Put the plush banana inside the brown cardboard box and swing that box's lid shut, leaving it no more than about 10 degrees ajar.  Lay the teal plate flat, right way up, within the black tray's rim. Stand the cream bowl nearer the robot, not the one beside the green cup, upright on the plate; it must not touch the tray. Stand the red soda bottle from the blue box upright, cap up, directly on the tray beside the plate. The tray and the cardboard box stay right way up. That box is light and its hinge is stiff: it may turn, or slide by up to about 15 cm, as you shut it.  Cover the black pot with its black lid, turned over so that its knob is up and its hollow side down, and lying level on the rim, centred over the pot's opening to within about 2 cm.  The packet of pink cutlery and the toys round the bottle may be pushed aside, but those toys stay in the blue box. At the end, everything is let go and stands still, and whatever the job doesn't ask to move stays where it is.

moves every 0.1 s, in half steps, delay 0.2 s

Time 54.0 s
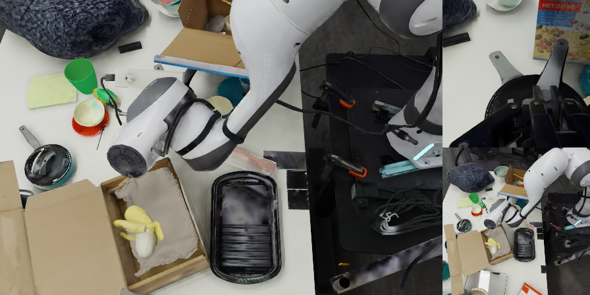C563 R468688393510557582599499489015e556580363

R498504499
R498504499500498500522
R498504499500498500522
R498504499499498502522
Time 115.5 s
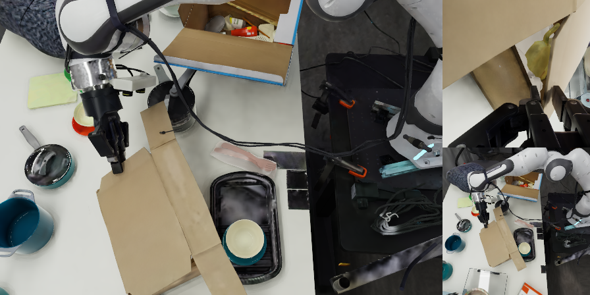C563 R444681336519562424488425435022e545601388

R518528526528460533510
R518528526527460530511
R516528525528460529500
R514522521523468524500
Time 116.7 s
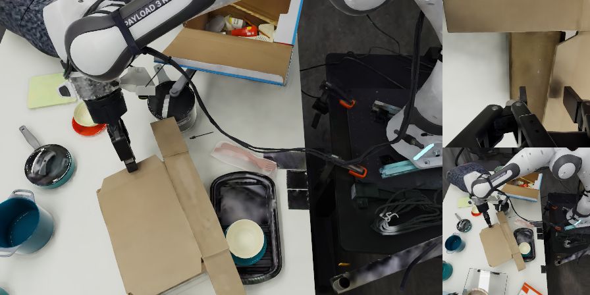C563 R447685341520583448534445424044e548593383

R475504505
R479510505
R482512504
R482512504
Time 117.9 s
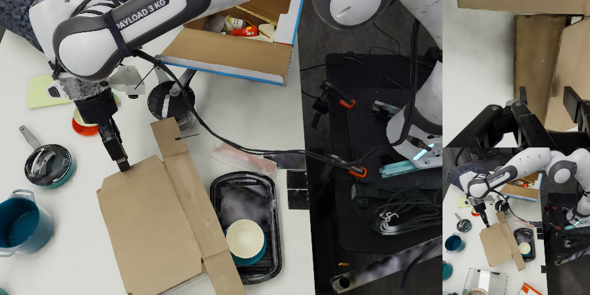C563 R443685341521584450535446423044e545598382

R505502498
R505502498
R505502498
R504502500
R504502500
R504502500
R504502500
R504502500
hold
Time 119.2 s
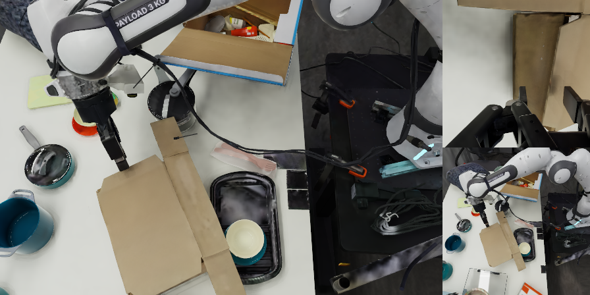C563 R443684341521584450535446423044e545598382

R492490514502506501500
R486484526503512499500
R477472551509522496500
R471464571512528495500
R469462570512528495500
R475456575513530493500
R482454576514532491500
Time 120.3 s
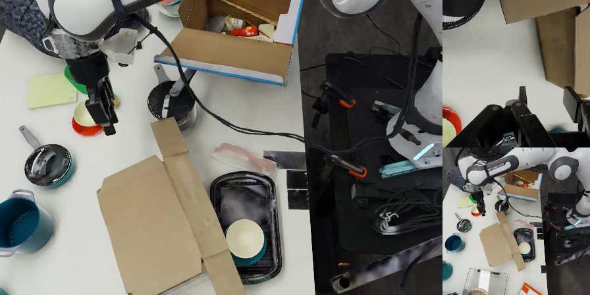C563 R437676361511589455511454412044e548594385

R530458575513534489500
R541462576513534489500
R545464572513534489500
R552466573514534491540
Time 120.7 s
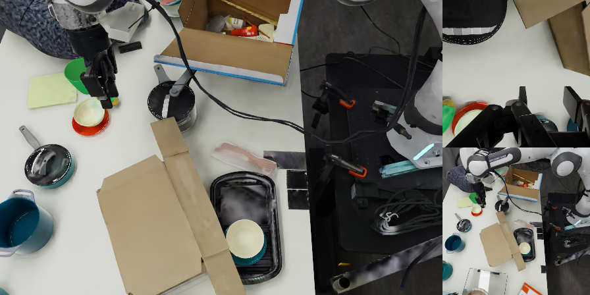C563 R437669373507591460493460409044e551589387

R554470572515536492540
R556474569514534494540
R563478568513534493532
R567482565513534493522
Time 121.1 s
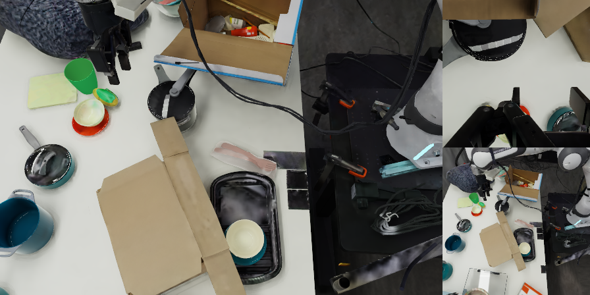C563 R443664386505594465476467409062e557581389

R570484565513536493512
R572488564513536493500
R575492563514536496500
R576494561514536496500
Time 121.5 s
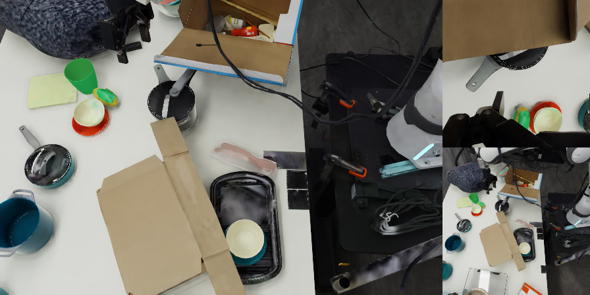C563 R451661398502596471459474413089e565573389

R557496537508524498500
R558500536509524496500
R558504540509526496500
R564508550512532495500
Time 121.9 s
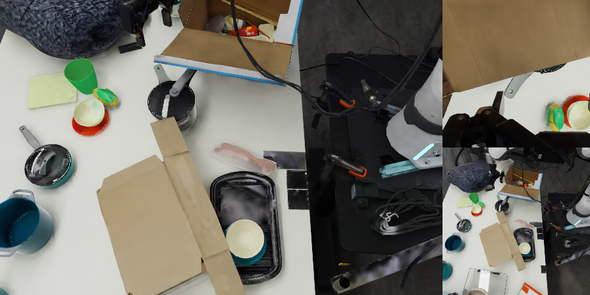C563 R461660408500597476445480419089e573566388

R550506538508524498500
R553508537510524499500
R556510539510526499500
R563516547511532497500
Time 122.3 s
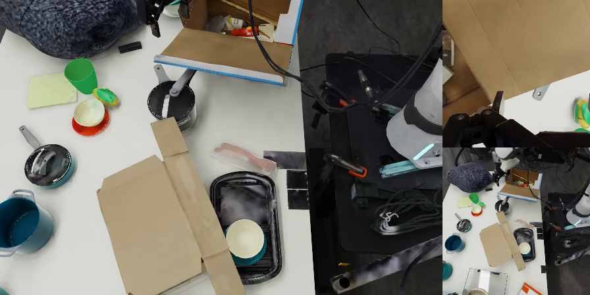C563 R470661415500598481434486427089e578562388

R549510535508524498500
R550514538508524498500
R552518539511526497500
R559524547512530495500
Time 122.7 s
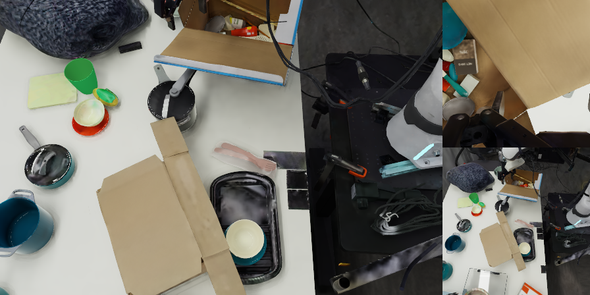C563 R479664423500599485424490436089e583559387

R545518535508524498500
R544522537508524498500
R544526540511528497500
R551534548514532496500
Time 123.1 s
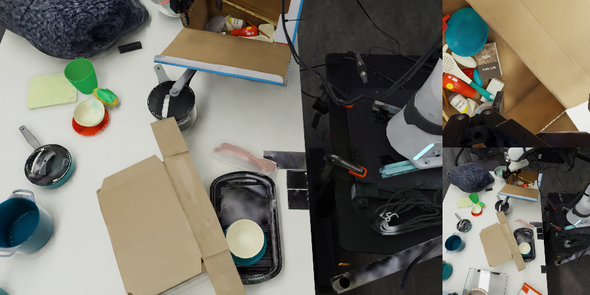C563 R487668430501599489416495446089e587558387

R538524534510524499500
R537528536508524498500
R540532540511526497500
R546538550512530495500
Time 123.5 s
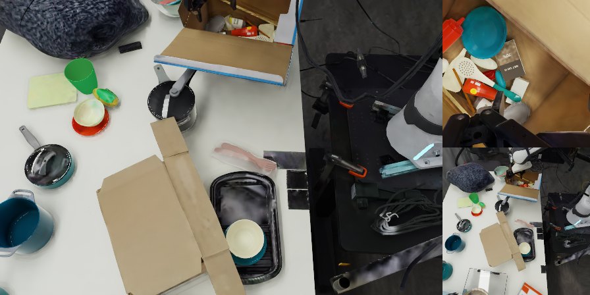C563 R495673436502600494409500459089e589557387

R546548554513534493500
R545552556513536493500
R539554558514534494500
R530556555513532493500
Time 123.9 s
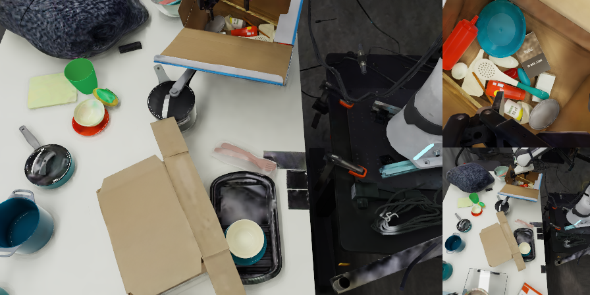C563 R504679444505600499404505473089e589557388

R519554549512528495500
R509548543509524496500
R502542538509520496500
R498534533507516495500
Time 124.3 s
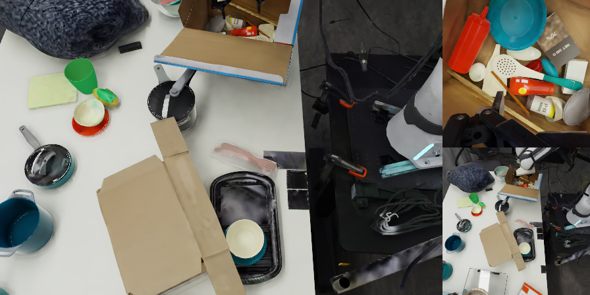C563 R511687450508600503401509490089e588558390

R494526528506510497500
R491520525505508498500
R489518526505508498500
R489518524505508498500
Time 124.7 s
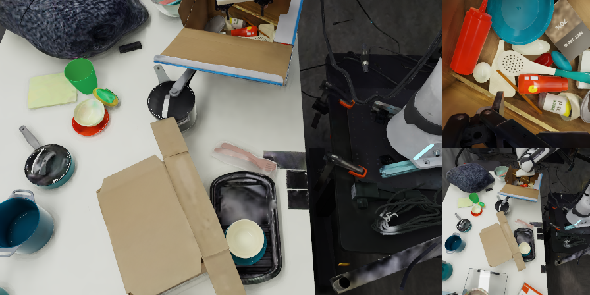C563 R514691454511599505401511498089e586559392

R489518524505508498500
R489520526506508497500
R488518523505506498500
R485514519
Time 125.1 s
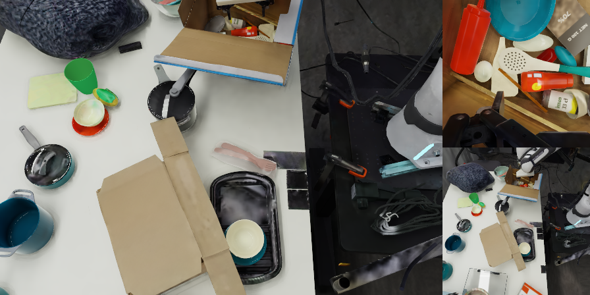C563 R515693456511599506401511502089e585560392

R483510516
R481506515
R482504513
R482504513
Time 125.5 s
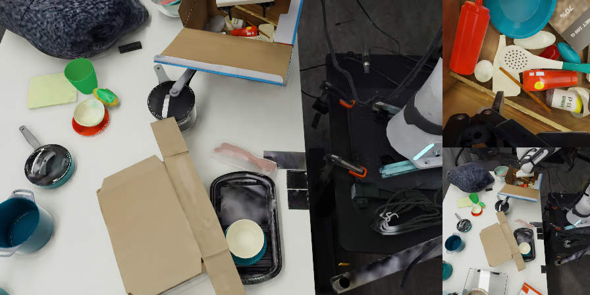C563 R515695457512599507401512504089e584560393

R484504509
R487504507
R493502501
hold
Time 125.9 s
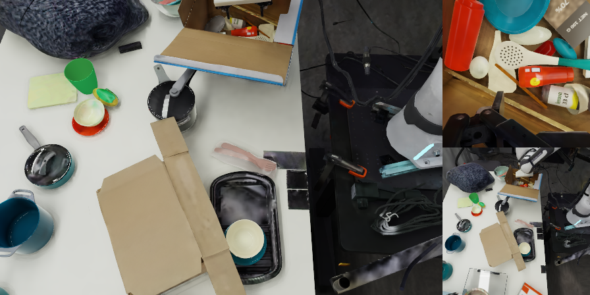C563 R514695458512599508401512505089e583561393

R500498496
R502496496
R504496497
R504496497
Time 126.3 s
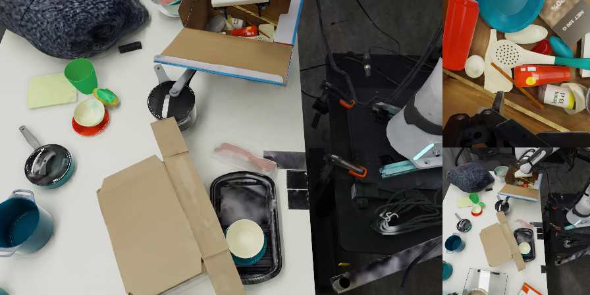C563 R513696458512599508401512505089e582562394

R504496497
R504496497
R504496497
R504496497
R504496497
R504496497
R504496497
R503496499
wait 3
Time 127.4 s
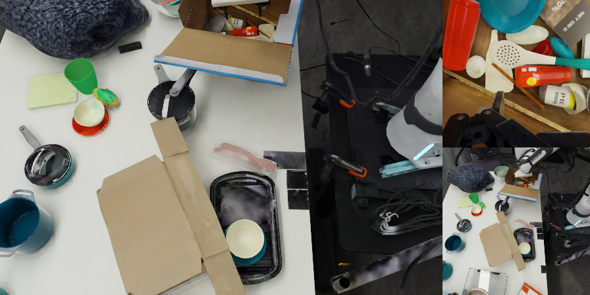C563 R513695458512599508401512505089e582562394

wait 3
R502508496
R502514496
R503528495503502499500
R503542495505504498500
R499554497507504499500
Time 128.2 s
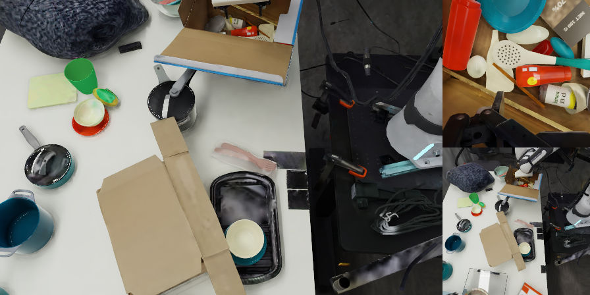C563 R513695458512599508401512505089e582562394

R493562501506502501500
R488562505505502503500
R485558510
R485554510
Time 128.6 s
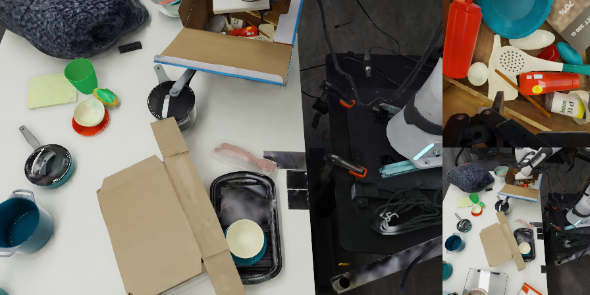C563 R515700457514599509401514507089e580563394

R485548510
R485540510
R485536510
R485534510
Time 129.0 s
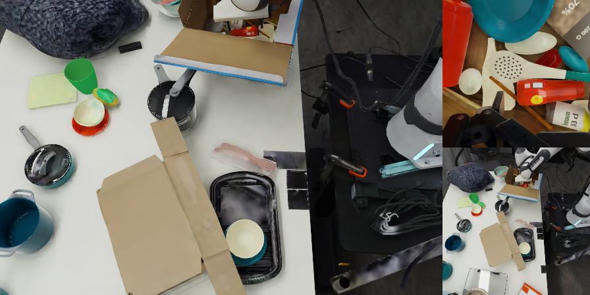C563 R515706457514599509401514507089e577565395

R485534510
R486530509
R488528509
R488526509
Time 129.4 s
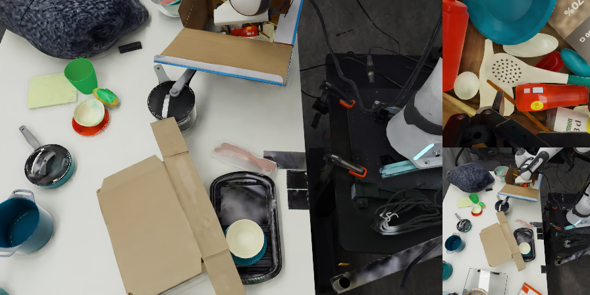C563 R515708457514598510401514507089e576566396

R486522509
R486520509
R486518509
R485518510
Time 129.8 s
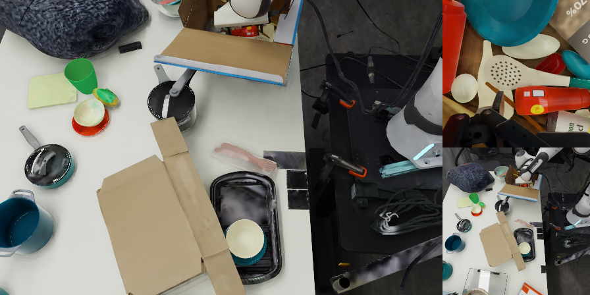C563 R515710457514598510401514507089e575567396

R485518510
R489516508
R492512507
R493506505
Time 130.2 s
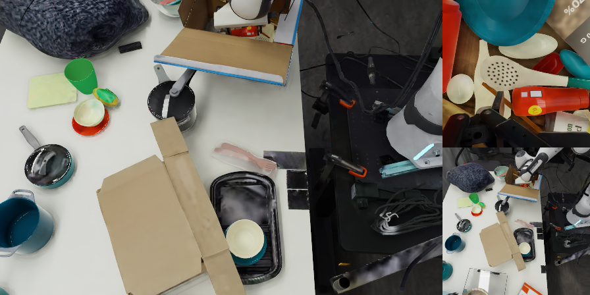C563 R514711458513599510401513507089e574568397

R495500504
R496496503
R499496502
hold
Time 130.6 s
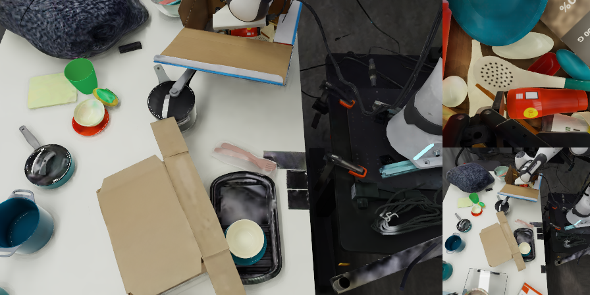C563 R513713459513599510401512508089e573569397

hold
hold
hold
hold
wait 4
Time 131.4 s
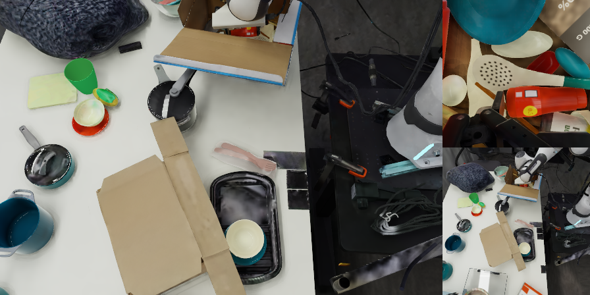C563 R513712459513599511401512508089e573569397

hold
hold
hold
hold
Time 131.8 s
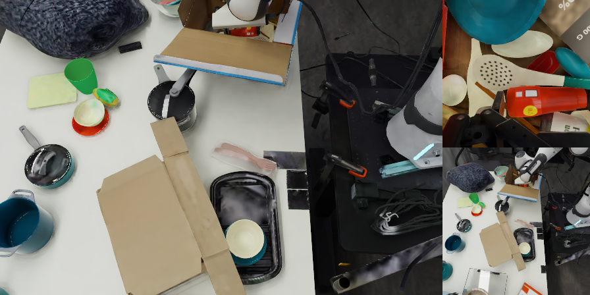C563 R513712459513599511401512508089e573569397

hold
R502498496501500498467
R502498496501500498467
R502498496501500498470
R502498496501500498480
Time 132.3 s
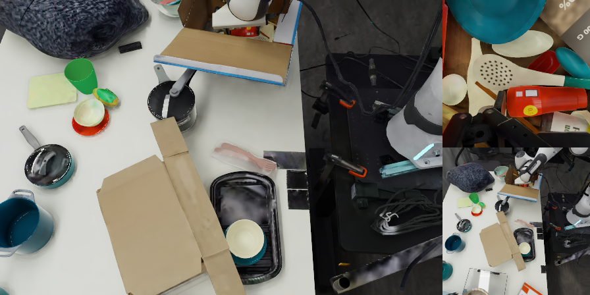C563 R513712459513599511401512507081e573569397

R504500497501500498482
R504500497500500500482
R503500499500500500482
hold
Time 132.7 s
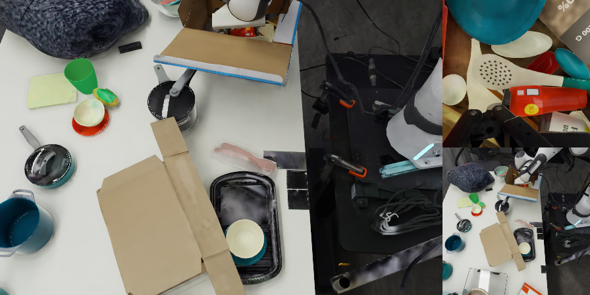C563 R513712459513599511401512507074e573569397

hold
hold
hold
R503492499
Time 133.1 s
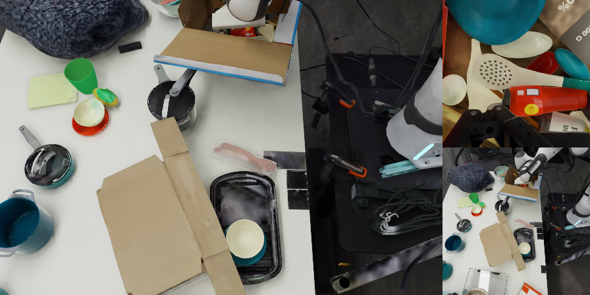C563 R513712459513599511401512507074e573569397

R503486499
R503470499
R503454499
R503452499
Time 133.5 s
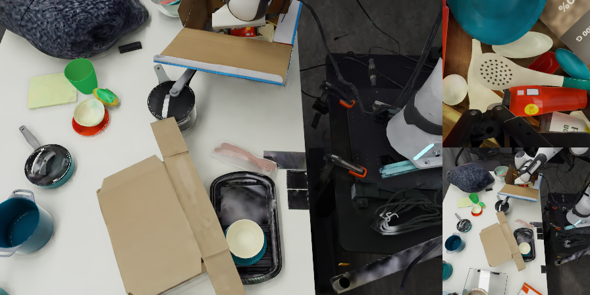C563 R513712459513599511401512507074e573568397

R502456501
R503470499
R505484498
R505494498
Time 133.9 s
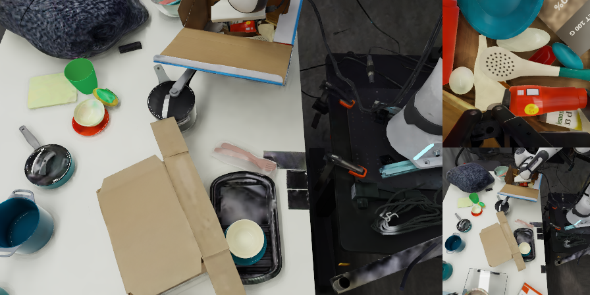C563 R513706459513599510401512508074e576566396

R505498498
hold
hold
hold
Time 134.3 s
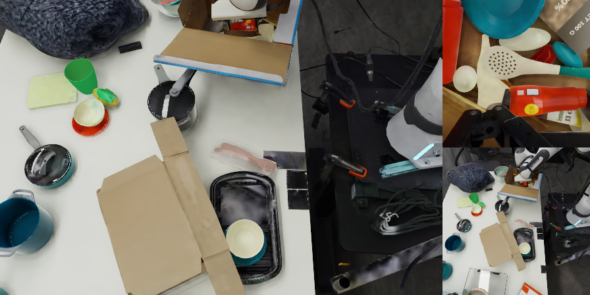C563 R513705459513599510401512507074e577565395

hold
hold
hold
hold
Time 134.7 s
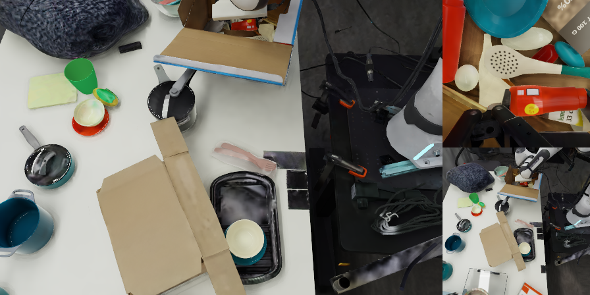C563 R513705459513599511401512507074e577565395

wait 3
R498486499
R499470497
R495434479505496498490
R495404459507494495490
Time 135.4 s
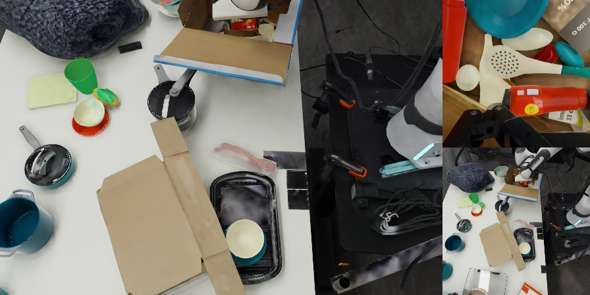C563 R513704459513599511401512507074e578564394

R488380430513492493490
R484368407515490492490
R486368395515488492490
R489374390515486492490
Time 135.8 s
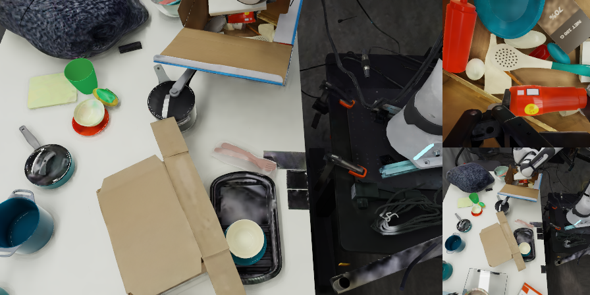C563 R511692454514598517401514503074e584560390

R492382389514486494490
R494386388515486497490
R496392384514486499490
R498396381512486499490
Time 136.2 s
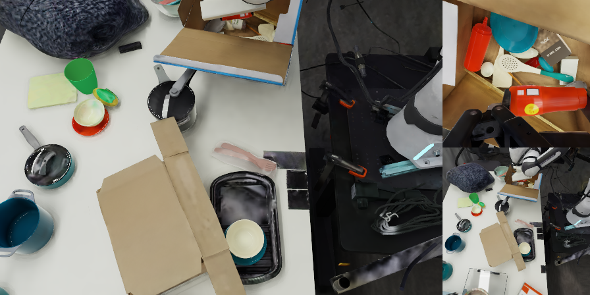C563 R507673438515595526402517496074e596554382

R501402376511486501490
R505408373511486501490
R508424384510488503490
R510438397508490502490
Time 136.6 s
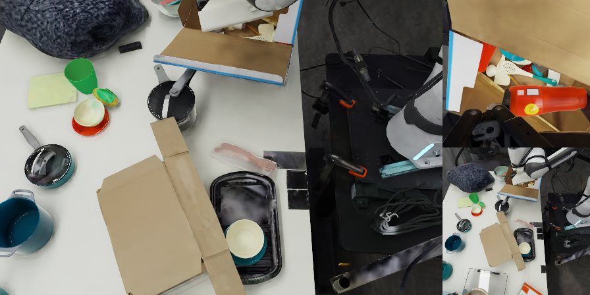C563 R505658419512594533402517488074e607551377

R510450410507490504490
R508466438506494501490
R507472436506494501490
R508474430506492501490
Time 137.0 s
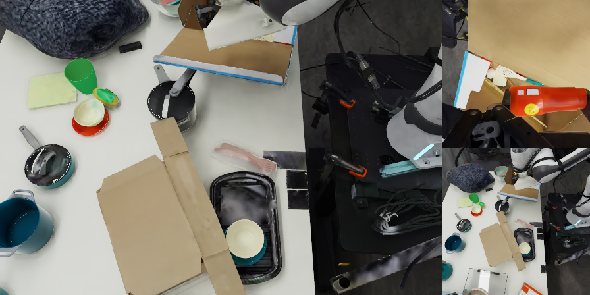C563 R506648403508592537403515482074e615550374

R507472415505490503490
R508476430505492503490
R510480426506492501490
R514486423506490501490
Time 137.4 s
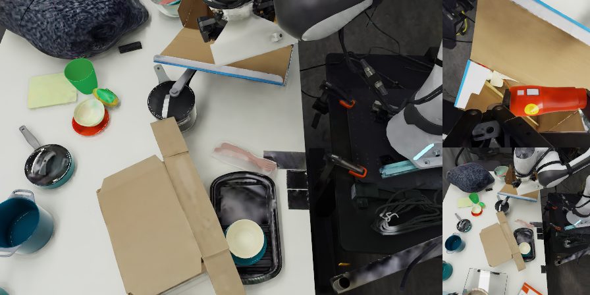C563 R506644392504591540404514478074e619550373

R513488412506488501490
R511492429506490501490
R515500426507488499490
R517508425509486500490
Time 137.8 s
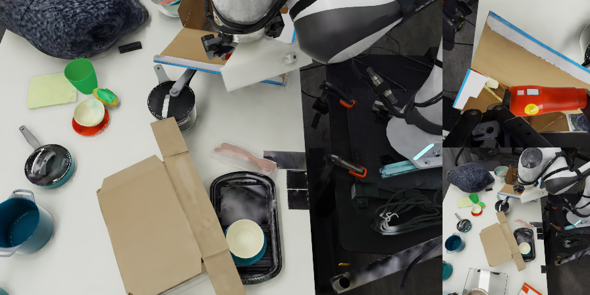C563 R508642381500590543405514472074e622550371

R519516415510482499490
R515512433508486498490
R517526439508482498490
R519540444509480496490
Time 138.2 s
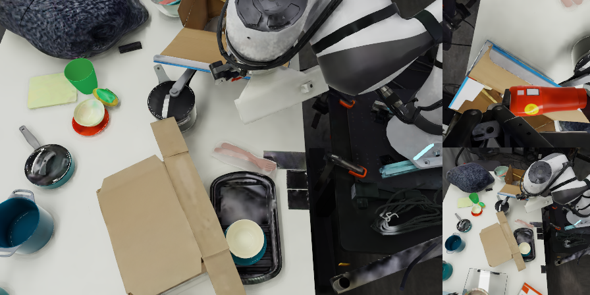C563 R510644369497589546407515465074e623550370

R521556439511474497490
R520574445510470499490
R519588456507468499490
R518596467505466498490
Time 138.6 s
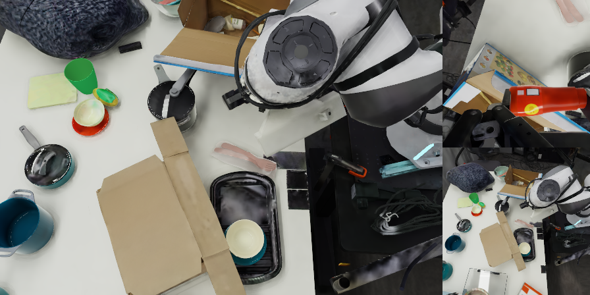C563 R514649361493586551412519456074e624550369

R510572478504476497490
R508574489501476498490
R506578497500474500490
R511590501497470501490
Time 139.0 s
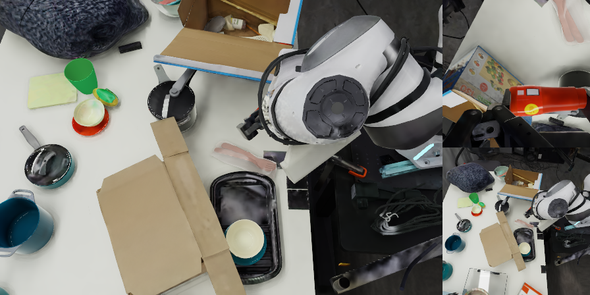C563 R518661358486584553420521444074e624550369

R510576503498478499490
R509576512497478501490
R504576518495478504490
R506586523493476505490
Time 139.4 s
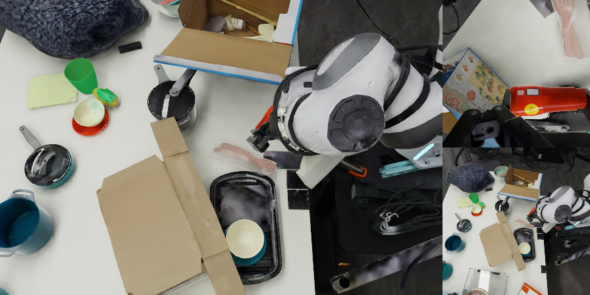C563 R521672359479583551428522434074e624550368

R506572519494482503490
R508574523492482502490
R506576523490480506490
R506586531489478508490
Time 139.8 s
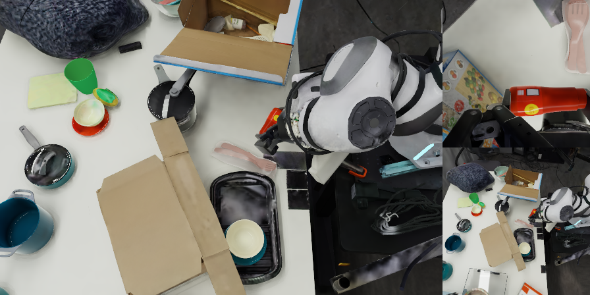C563 R523682363470583548436520426074e622550368

R508572527489484503490
R511576526489486503490
R505574525487484507490
R502576526487484507490
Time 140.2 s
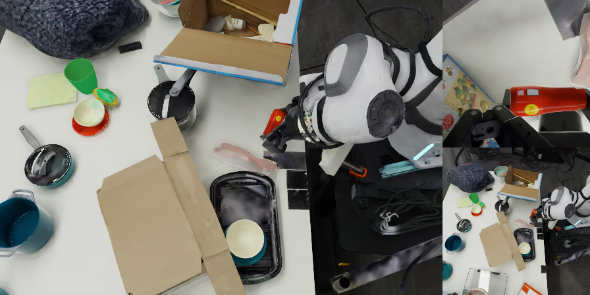C563 R525692369461582542444516419074e617550368

R504570522486488504490
R500566513488492501490
R493556505488496501490
R484548500490496501490
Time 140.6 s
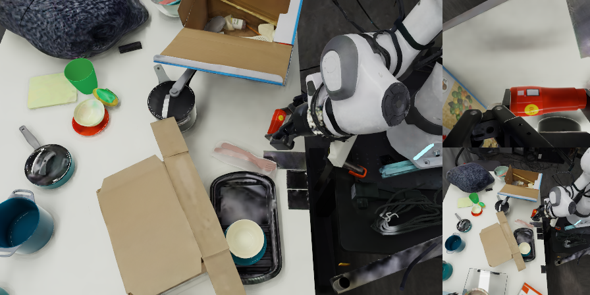C563 R528701374454581536452511413074e609550370

R478540502491498500490
R478536504493500501490
R478532507
R478530504
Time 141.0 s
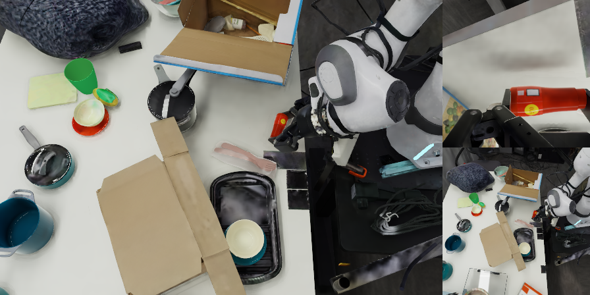C563 R530707374452582532455508411074e602552371

R478530504
R477530501
R477524501
R478518499
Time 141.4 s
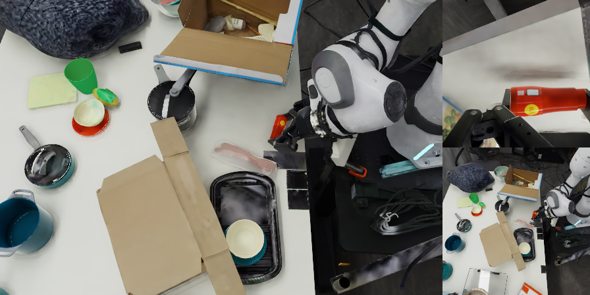C563 R530710375451582531455507411074e597553372

R478514499
R478510499497502501516
R478508499497502501516
R478508499497502501516
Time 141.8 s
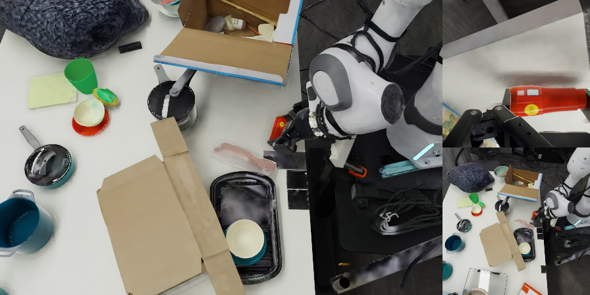C563 R530712375452582531455507411074e595553373

R482508499498502499507
R489508499
R495506497
R499504497
